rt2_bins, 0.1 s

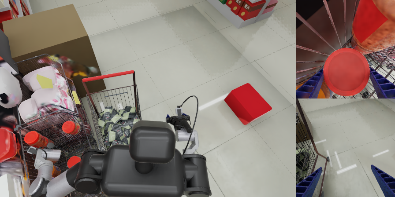R 442 -210 237, 80 14 -58, 18 -98 0, 103. L 129 705 115, 15 55 -82, 96 -27 0, 89. Camera -95 -5 1421, 49 0 -87, 4 -100 2

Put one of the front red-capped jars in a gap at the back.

0 128 128 128 128 128 128 0 126 124 133 128 128 128 0
